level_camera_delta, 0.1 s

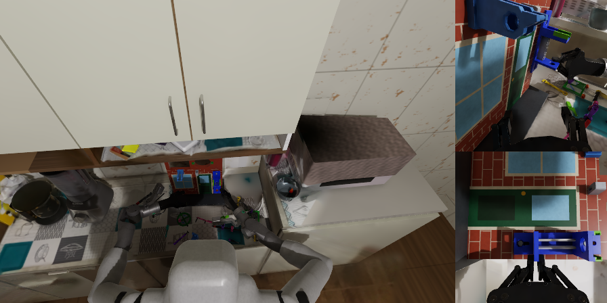R -11 1089 627, -56 1 83, -1 -100 0, 6. L -196 1094 589, 87 17 46, 49 -27 -83, 72. Camera 1231, 2 77 63, 100 -2 0

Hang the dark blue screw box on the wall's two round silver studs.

R500500500500500500494 L500500500
